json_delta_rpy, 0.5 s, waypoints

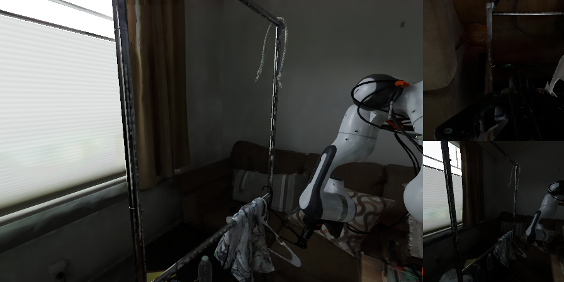R 364 -265 244, 24 -1 -97, 8 100 1, 6. Camera 210 611 861, 58 -79 -19, -81 -59 0

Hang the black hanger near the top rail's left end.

{"arm": {"position": {"x": -105.5, "y": 12.6, "z": 91.4}, "rotation": {"roll": 0.9, "pitch": 17.5, "yaw": 0.4}, "grip": 0.00}}
